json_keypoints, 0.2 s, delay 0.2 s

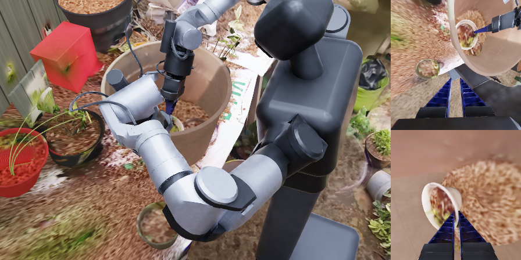R 406 4 137, 8 53 -84, 10 -84 -53, 11. L 303 226 330, 2 -34 -94, -24 -92 32, 23. Camera -43 785 1269, 24 -55 -80, -92 -40 -1
{"right": {"points": [396.5, -60.1, 238.3, 404.0, 17.1, 145.5, 407.1, -9.0, 129.2]}, "left": {"points": [300.7, 266.7, 443.0, 298.0, 206.8, 336.9, 308.4, 246.1, 323.2]}}

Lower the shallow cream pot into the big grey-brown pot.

{"right": {"points": [394.4, -58.8, 233.6, 402.0, 13.7, 137.8, 404.1, -3.2, 127.3]}, "left": {"points": [300.8, 266.6, 443.0, 297.9, 206.8, 336.9, 308.4, 245.9, 323.2]}}
